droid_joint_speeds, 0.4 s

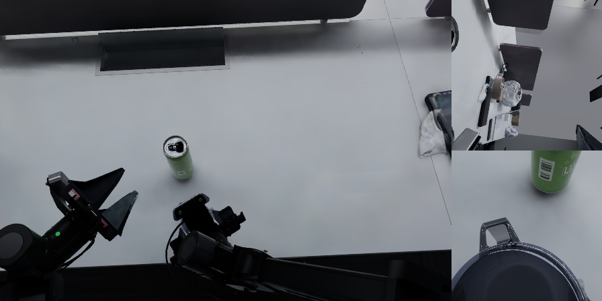R joints 70 104 63 -9 29 29, 244 88 78, 62 34 -70, 48 -88 -1, 73. L joints 8 43 29 8 54 -89, 276 200 263, 71 -70 -9, 13 1 99, 87. Camera 67 21 864, 40 -1 -91, -6 -100 -2

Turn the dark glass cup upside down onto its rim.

[0.00, 0.05, -0.03, 0.08, 0.01, -0.02, 0.63, 0.00, 0.00, 0.00, 0.00, 0.00, 0.00, 0.00]
